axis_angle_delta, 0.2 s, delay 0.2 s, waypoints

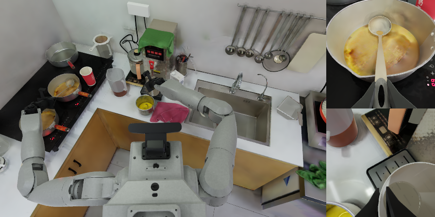R 788 76 368, 55 45 -71, 63 -77 -1, 9. L 653 706 413, 84 -16 -52, -18 -98 0, 14. Camera -164 -28 1492, 55 0 -83, -2 -100 -1

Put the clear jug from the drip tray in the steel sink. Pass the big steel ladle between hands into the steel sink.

right position: -0.5 -0.5 0.5; rotation: -0.35 0.93 -0.10 0.3; gripper: 0.0
left position: -0.5 0.0 1.0; rotation: 0.13 0.44 0.89 0.1; gripper: 0.0
